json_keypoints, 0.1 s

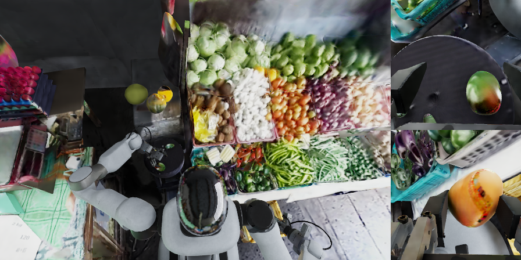R 55 -429 564, 67 38 -63, -16 -76 -63, 47. L 419 203 580, -15 -52 -84, -85 50 -16, 86. Camera -94 26 1868, 50 -3 -86, -6 -100 1
{"right": {"points": [-25.9, -474.1, 640.5, 60.4, -402.9, 585.6, 49.7, -454.3, 543.4]}, "left": {"points": [436.4, 264.9, 681.6, 373.4, 229.5, 572.1, 463.9, 176.5, 588.6]}}

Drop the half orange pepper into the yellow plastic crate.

{"right": {"points": [-28.7, -484.2, 596.4, 45.4, -423.1, 519.1, 34.5, -471.6, 491.2]}, "left": {"points": [462.6, 308.5, 665.9, 390.9, 283.2, 558.6, 484.8, 230.7, 562.2]}}
